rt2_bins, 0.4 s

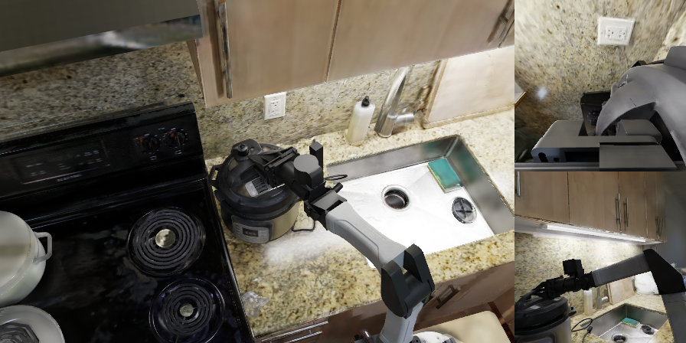R 519 229 291, 92 34 -18, -17 -6 -98, 14. Camera -128 399 1235, 54 -15 -83, -28 -96 0

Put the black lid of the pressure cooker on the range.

0 127 128 141 130 120 129 255
